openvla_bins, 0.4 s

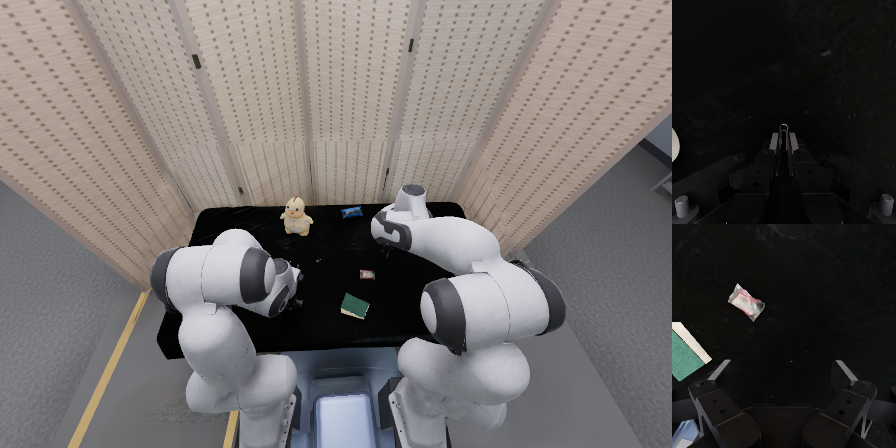R 232 102 1079, -1 63 78, 84 -42 35, 85. L -192 339 1126, -1 63 78, 95 24 -18, 8. Camera 1109, 1 -63 -78

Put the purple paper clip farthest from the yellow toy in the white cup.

128 128 128 128 128 128 254 128 128 126 129 128 127 0
